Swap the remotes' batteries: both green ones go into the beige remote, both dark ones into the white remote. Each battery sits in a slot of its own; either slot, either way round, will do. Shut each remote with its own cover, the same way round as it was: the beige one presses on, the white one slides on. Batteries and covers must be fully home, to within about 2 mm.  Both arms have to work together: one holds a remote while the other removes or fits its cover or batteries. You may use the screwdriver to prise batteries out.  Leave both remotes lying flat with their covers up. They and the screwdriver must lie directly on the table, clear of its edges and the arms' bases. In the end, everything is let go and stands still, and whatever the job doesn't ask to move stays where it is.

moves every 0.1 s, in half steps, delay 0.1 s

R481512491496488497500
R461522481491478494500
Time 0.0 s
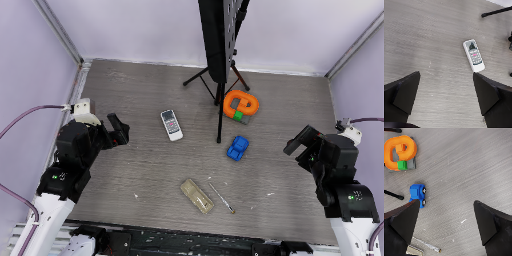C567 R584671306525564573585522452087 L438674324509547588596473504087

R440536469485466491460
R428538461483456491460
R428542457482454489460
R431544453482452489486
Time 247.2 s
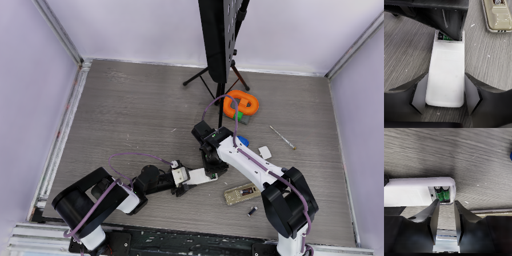C567 R521722299500600500598500519026 L503724295592529528530499405055

R493482525 L487520506499494508490
R496484520 L487520506499494508490
R499484518 L487520506499494508490
R499486518 L487520506499494508490
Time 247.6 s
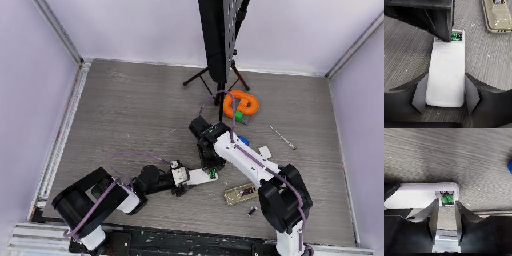C567 R519721302500600500598500520027 L503724295592529528530498405055

R498488520 L487520506499494508490
R498490520 L487520506499494508490
R501490516 L487520506499494508490
R502488513 L487520506499494508490
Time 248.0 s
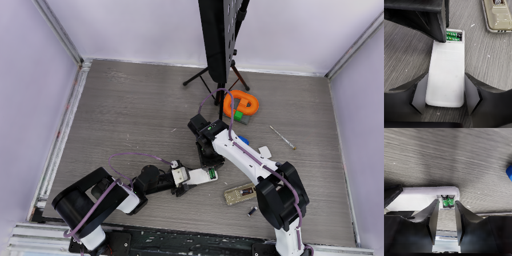C567 R518721303500600500598500520027 L503724295592529528530498405055

R502486511 L487520506499494508490
R502484511 L487520506499494508490
R502484511 L487520506499494508490
R503486509 L487520506499494508490
R501488508 L487520506499494508490
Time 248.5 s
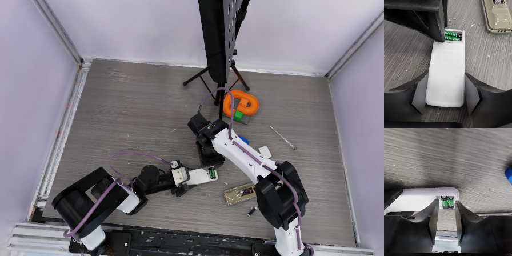C567 R518721304500600500598500520027 L503724295592529528530498405055

R502492502 L487520506499494508490
R498496500 L487520506499494508490
L487520506499494508490
R496498497 L487520506499494508490
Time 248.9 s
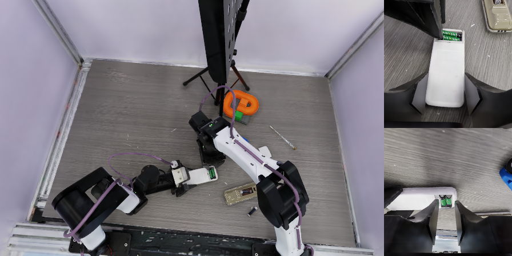C567 R519720305500600500598500520027 L503724295592529528530498405055

L487518506499494508490
L487520506499494508490
L487520506499494508490
L487520506499494508490
L487518506499494508490
L487520506499494508490
R500504500 L487520506499494508490
R500508500 L487520506499494508490
R500512500 L487520506499494508490
R500516500 L487520506499494508490
R500518498 L487520506499494508490
R501520496 L487518506499494508490
R503524494 L487520506499494508490
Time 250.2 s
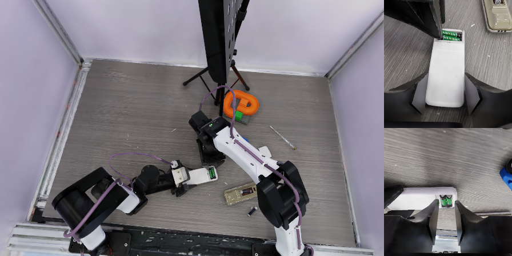C567 R519720305500600500598500520027 L503724295592529528530498405055

R503524494 L487520506499494508490
R503524494 L487520506499494508490
R503524494 L487520506499494508490
R505524493 L487520506499494508490
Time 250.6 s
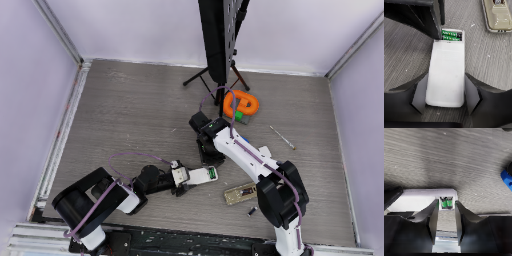C567 R518720305499600500598501520027 L503724295592529528530498405055

R505524493 L487520506499494508490
R505520493 L487520506499494508490
R503518494 L487520506499494508490
R503518494 L487520506499494508490
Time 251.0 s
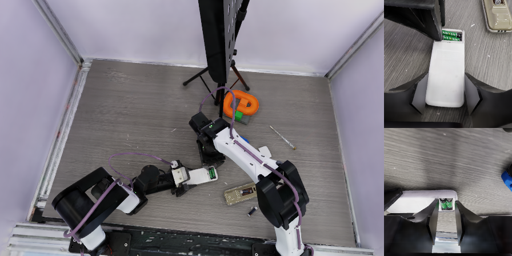C567 R519721305499600500598501520027 L503724295592529528530498405055

R505518493 L487518506499494508490
R503516494 L487520506499494508490
R503512496 L487520506499494508490
R500506500 L487520506499494508490
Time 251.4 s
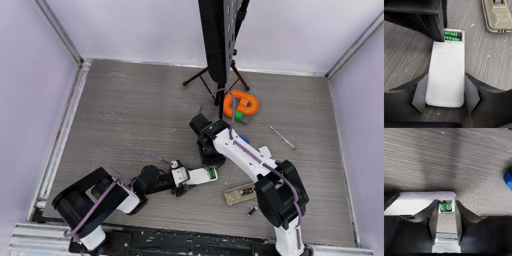C567 R519723304500600499598500520027 L503724295592529528530498405055

R500504500 L487518506499494508490
R500504500 L487518506499494508490
L487520506499494508490
L487518506499494508490
L487518506499494508490
L487520506499494508490
L487520506499494508490
L487520506499494508490
L487518506499494508490
L487520506498494510490
R500502500 L487520506498494510490
L487520506498494510490
R500502500500500500486 L487520506499494508490
R500502500500500500486 L487520506499494508490
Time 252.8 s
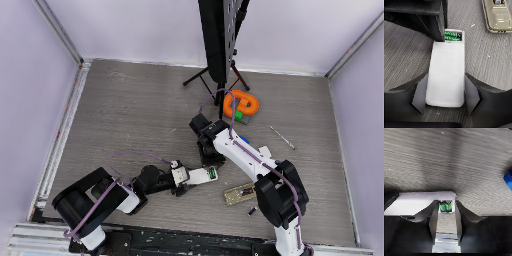C567 R519723304500600499598500520026 L503724295592529528530498405055

R500502500500500500489 L487520506498494510490
R502500500500500500494 L487520506500494510490
R502500500500500500494 L487520506500494510490
R502500500500500500494 L487520506500494510490
R502500500500500500504 L485518505500494510490
L484520507500494510490
L484520507500494510490
L485520505500494510490
L487520506500494510490
L487520506500494510490
L487520506500494510490
L485520505500494510490
L484520507500494510490
L484520507500494510490
L485520505500494510490
L487520506500494510490
L487520506500494510490
R500496500 L487520506500494510490
R500492500 L485520505500494510490
R500486500 L484520507500494510490
R500482500 L484520507500494510490
R502474500 L485520505500494510490
R502466500 L487520506500494510490
R500452500 L487520506500494510490
R500440502 L485520505500494510490
R500440502 L485520505500494510490
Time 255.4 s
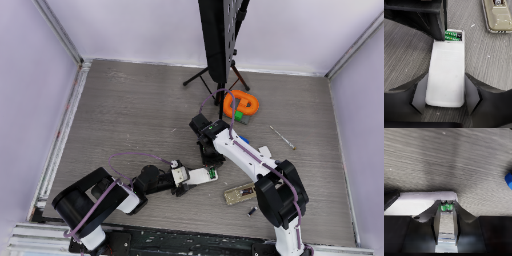C567 R519723304499600499598501520019 L503724295592529528530498405055

R500442502 L485520505500494510490
R500450502 L487520506500494510490
R500456500 L485520505500494510490
R500462502 L485520505500494510490
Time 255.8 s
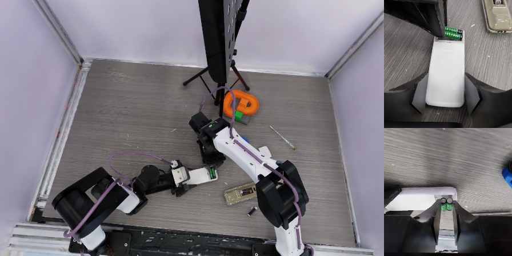C567 R519720304500600498598500520019 L503724295592529528530498405055

R500470500 L484520507500494510490
R502478498 L485520505501494508490
R500482500 L487520506500494510490
R497486504 L487518506501494508490
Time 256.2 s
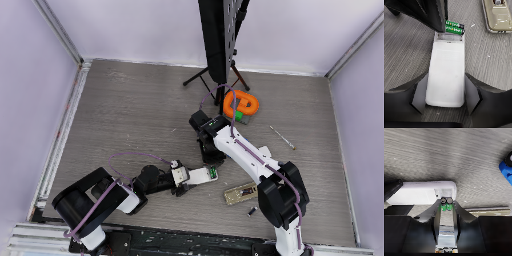C567 R519717304500600498598500520019 L503724295592529528530498405055

R497494506 L487520506500494510490
R497500504 L485520505500494510490
R498504502 L487520506500494510490
R500504502 L485520505500494510490
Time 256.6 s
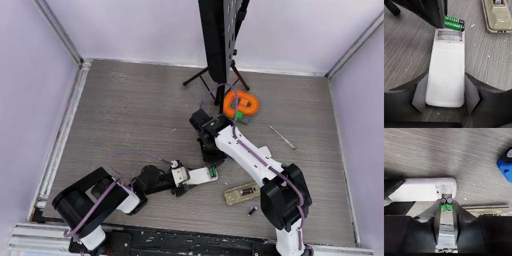C567 R519715304499600499598501520019 L503724295592529528530498405055

R500504502 L485520505501494508490
R498504502 L484520507498494510490
R500504502 L487520506498494510490
R500504502 L487520506500494510490
R500504502 L487520506500494510490
R498504502 L487520506498494510490
R500504502 L485520505498494510490
R507496493498516502500 L485520505498494510490
R515488486495530503500 L487520506498494510490
R526484482493544503500 L487520506498494510490
R536482478491554503500 L487518506501494508490
R541486477491556503500 L487520506499494508490
R541492477489558502500 L487518506499494508490
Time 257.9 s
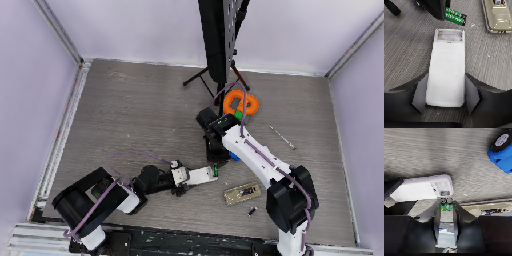C567 R522713304497600499600503503019 L503724295592529528530498405055

R541500477489558502500 L487518506499494508490
R540502483489558504500 L487520506500494510490
R539506485489558504500 L487520506500494510490
R539506489489558504500 L487520506498494510490
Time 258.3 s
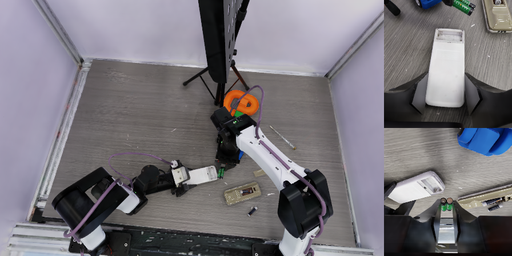C567 R529712302495600496597504476019 L503724295592529528530498405055

R537508488489556504500 L485520505499494508490
R535510488489556504500 L485520505498494510490
R534512490491556505500 L487518506499494508490
R534514490491558505500 L487520506498494510490
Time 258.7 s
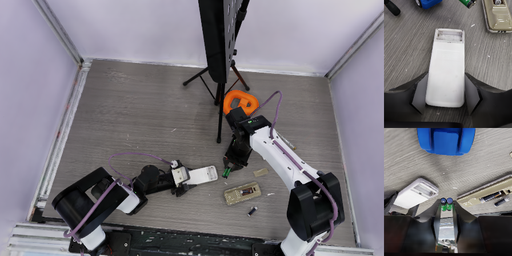C567 R536713302492600495587504451019 L503724295592529528530498405055

R534516492491558505500 L487520506499494508490
R534518494489558504500 L487520506499494508490
R534520494489556504500 L487518506499494508490
R532522493489556504500 L487520506498494510490
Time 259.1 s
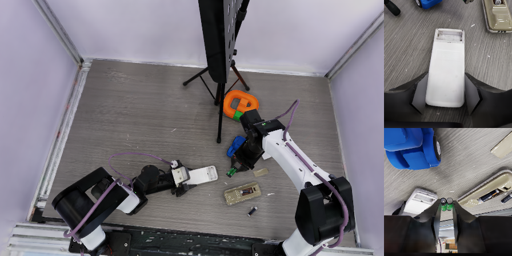C567 R542714302489599494571504430019 L503724295592529528530498405055

R530524491489556504500 L487520506498494510490
R528524493491556506500 L487520506498494510490
R527528495491556506500 L487520506499494508490
R525532496491552505500 L487520506498494510490
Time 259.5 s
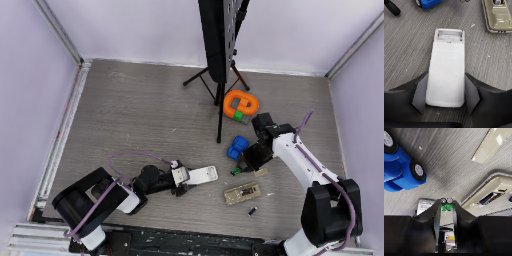C567 R547717302486599494551502414019 L503724295592529528530498405055

R515526495491540505500 L487520506498494510490
R507526495493526503500 L487520506499494508490
R501524492495514503500 L487520506499494508490
R502528490496508501500 L487518506499494508490
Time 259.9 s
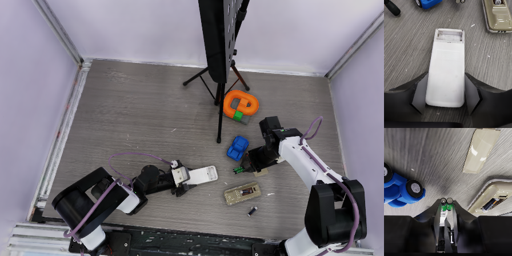C567 R550720303483598496535502406019 L503724295592529528530498405055

R504530487494506501500 L487518506501494508490
R505526485494504501500 L487520506498494510490
R505522483492504501500 L487520506498494510490
R504520480490504500500 L487520506498494510490
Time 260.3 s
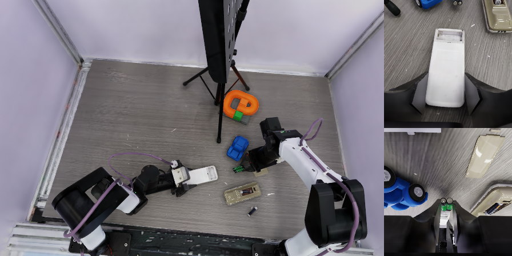C567 R551722304483598498533504406019 L503724295592529528530498405055

R502518480490504500500 L487518506499494508490
R502524480490504500500 L487520506499494508490
R502528480490504500500 L487520506498494510490
R502528480490502500500 L487518506499494508490
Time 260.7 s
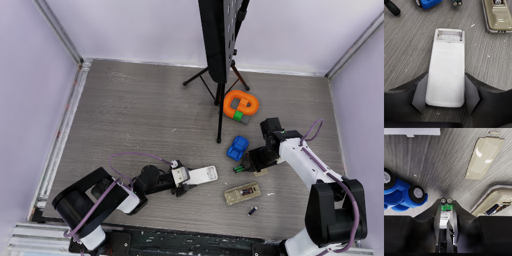C567 R551722304483598498533504406019 L503724295592529528530498405055

R501528484492502501500 L487520506498494510490
R500526486492502501500 L487520506498494510490
R501526484490502500500 L487518506499494508490
R501524484490502500500 L487520506499494508490
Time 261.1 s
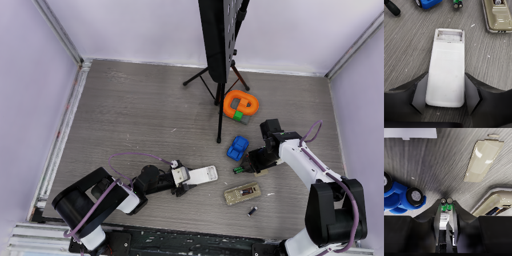C567 R551723304482598498533504406019 L503724295592529528530498405055

R501522484490502500500 L487520506498494510490
R501520484490502500500 L487520506498494510490
R501520484490502500500 L487518506499494508490
R501518484490502500500 L487520506499494508490
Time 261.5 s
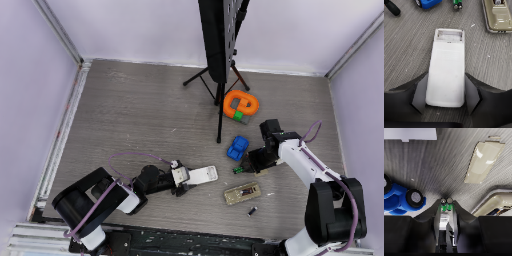C567 R551724304482598497533503406019 L503724295592529528530498405055

R502512488494502499500 L487520506498494510490
R501504494 L487518506499494508490
R503504494 L487520506499494508490
R505504497 L487520506498494510490
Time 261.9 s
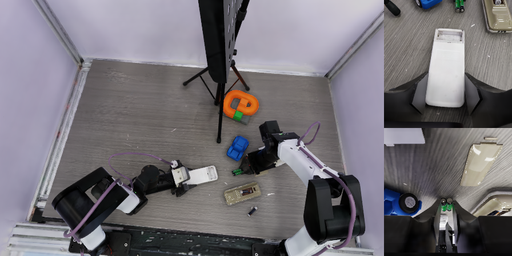C567 R550726302481598494532501405019 L503724295592529528530498405055

R505504497 L487518506499494508490
R504502499 L487520506499494508490
R505502497 L487520506499494508490
R505502497 L487518506499494508490
R504502499 L487518506499494508490
R504502499 L487520506498494510490
R504502499 L487520506498494510490
R504502499 L487520506499494508490
R504502499500500498514 L487520506498494510490
R502500500500500500507 L487518506499494508490
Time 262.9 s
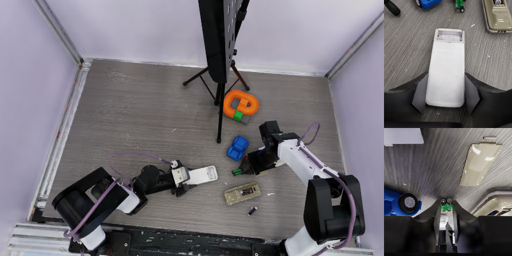C567 R550726302481598494532501405020 L503724295592529528530498405055

L487518506499494508490
R495496507 L487520506498494510490
R495490505 L487520506498494510490
R495484505 L487520506498494510490
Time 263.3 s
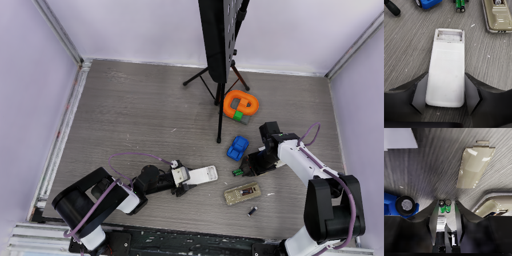C567 R551726301482598494531500405027 L503724295592529528530498405055

R495478505 L487520506499494508490
R495472505 L487520506499494508490
R495456505 L487520506498494510490
R495440505 L487520506498494510490
R489426492504506499500 L487518506499494508490
R482414487509514497500 L487520506499494508490
R475412467511524494500 L487520506498494510490
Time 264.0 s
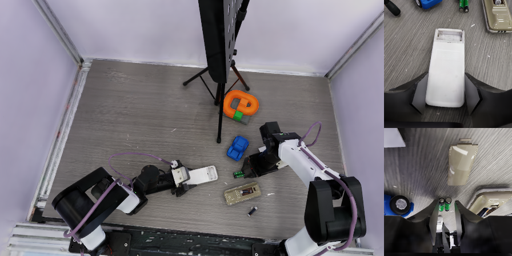C567 R552724299486599491530496405027 L503724295592529528530498405055

R473426448510530492500 L487518506499494508490
R478450443503528492500 L487520506498494510490
R483466448499528494500 L487520506499494508490
R485474461501526494500 L487520506499494508490
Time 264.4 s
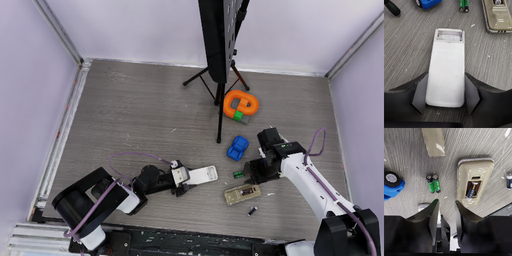C567 R550715292493600498520500402027 L503724295592529528530498405055

R484478463501524496500 L487520506498494510490
R484476467502520498500 L487520506498494510490
R484476477504516503500 L487520506499494508490
R485480483502514502500 L487520506499494508490
